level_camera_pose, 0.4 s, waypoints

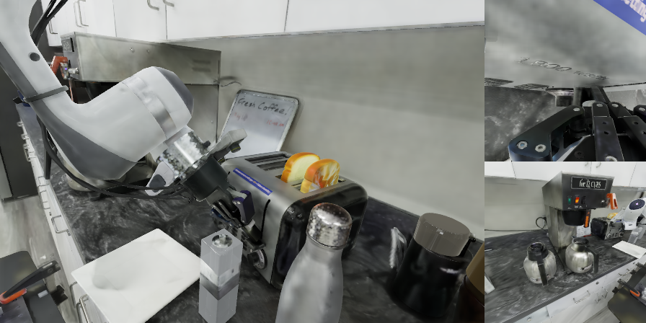R 47 282 378, 72 68 -16, 46 -64 -62, 0. Camera 387, 3 35 94, 100 -9 0
R512571344572568484546436438000

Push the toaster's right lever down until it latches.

R507563344570569485549437439000
